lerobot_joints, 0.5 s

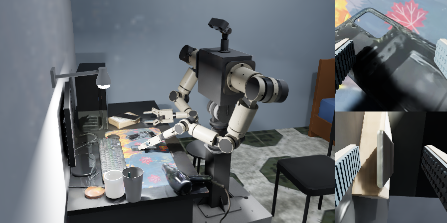R joints 118 -82 -21 84 -42 -123 -148, 365 -335 69, 89 -44 -10, 8 -7 99, 52. L joints -100 -105 145 -81 -3 45 5, 467 -31 16, 42 -71 -57, -86 -50 0, 66. Camera 948 1674 871, -32 -88 -34, -94 34 0
{"right_j1.pos": 118.3, "right_j2.pos": -81.8, "right_j3.pos": -20.7, "right_j4.pos": 84.5, "right_j5.pos": -42.2, "right_j6.pos": -122.7, "right_j7.pos": -147.9, "right_grip.pos": 69, "left_j1.pos": -100.0, "left_j2.pos": -105.3, "left_j3.pos": 145.0, "left_j4.pos": -81.5, "left_j5.pos": -3.3, "left_j6.pos": 44.6, "left_j7.pos": 4.7, "left_grip.pos": 87}

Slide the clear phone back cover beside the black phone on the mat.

{"right_j1.pos": 118.3, "right_j2.pos": -81.8, "right_j3.pos": -20.7, "right_j4.pos": 84.5, "right_j5.pos": -42.2, "right_j6.pos": -122.7, "right_j7.pos": -147.9, "right_grip.pos": 70, "left_j1.pos": -98.7, "left_j2.pos": -109.7, "left_j3.pos": 145.9, "left_j4.pos": -77.6, "left_j5.pos": 0.9, "left_j6.pos": 43.3, "left_j7.pos": 3.2, "left_grip.pos": 85}
